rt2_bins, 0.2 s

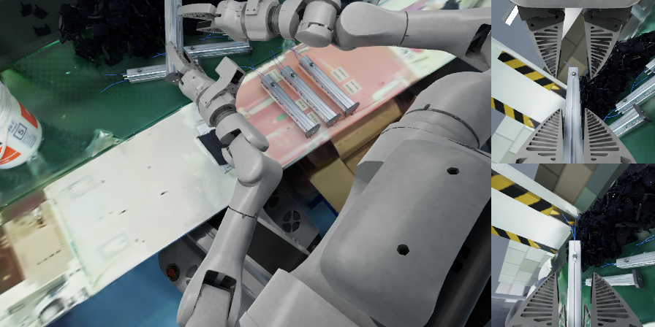R 418 -281 248, 89 20 -41, -26 -50 -83, 61. L 408 -207 207, 94 -31 -11, -26 -50 -82, 38. Base. Camera -76 102 834, 23 -28 -93, -77 -64 0

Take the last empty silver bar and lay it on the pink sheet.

0 129 128 130 128 127 128 122 128 128 129 128 128 128 254 128 128 128
